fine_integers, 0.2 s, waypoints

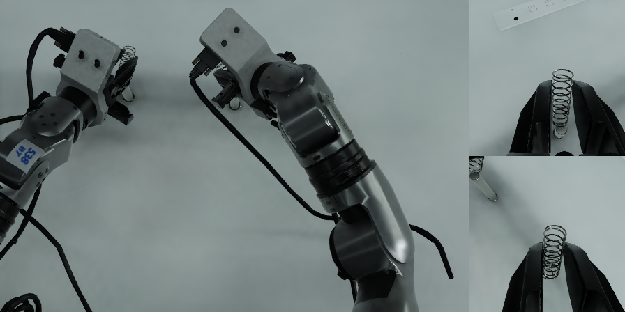R 396 13 107, 39 51 -76, 78 -63 -2, 15. L 405 136 105, 74 -39 -55, -46 -89 0, 15. Camera 111 -13 969, 20 1 -98, 5 -100 0
39622,1252,10750,-24258,-11545,-8777,1500,40485,13597,10454,25082,-6108,13544,1505

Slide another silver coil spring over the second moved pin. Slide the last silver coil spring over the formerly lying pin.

39849,1767,11293,-24296,-10968,-9482,871,40485,13597,10454,25074,-6108,13535,862
